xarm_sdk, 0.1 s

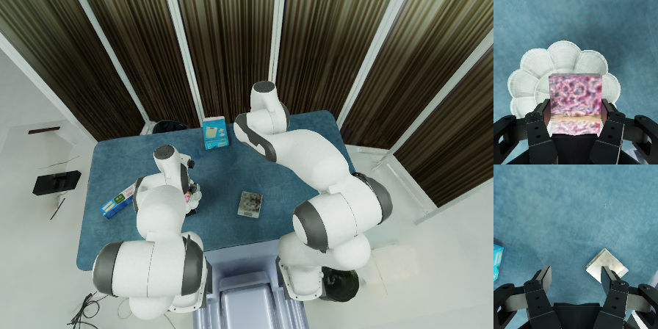R 445 -116 305, 0 0 -100, -90 -44 0, 59. L 322 235 167, 2 1 -100, -33 -94 -2, 56. Camera -179 -17 1233, 50 -3 -87, -8 -100 -1
right.set_servo_cartesian([445.3, -115.6, 305.3, -179.9, 0.1, -64.1])
right.set_gripper_position(587)
left.set_servo_cartesian([322.0, 235.4, 167.4, -179.0, -0.7, -19.5])
left.set_gripper_position(557)

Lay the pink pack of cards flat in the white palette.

right.set_servo_cartesian([445.3, -115.6, 305.2, -179.9, 0.1, -64.1])
right.set_gripper_position(588)
left.set_servo_cartesian([322.3, 258.5, 140.4, -179.7, 0.1, -20.6])
left.set_gripper_position(154)
